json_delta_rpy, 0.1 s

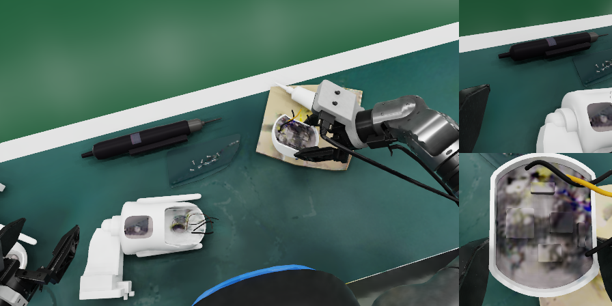R 285 -165 87, 28 66 -70, 81 -55 -21, 62. L 233 238 178, 76 -45 -47, -40 -89 21, 82. Camera 109 18 691, 29 -9 -95, -28 -96 0

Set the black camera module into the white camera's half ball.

{"right": {"position": {"x": -2.2, "y": 16.7, "z": 13.5}, "rotation": {"roll": 7.5, "pitch": 1.6, "yaw": -0.1}, "grip": 0.26}, "left": {"position": {"x": 0.9, "y": -16.6, "z": 6.3}, "rotation": {"roll": -5.0, "pitch": -0.6, "yaw": -1.6}}}
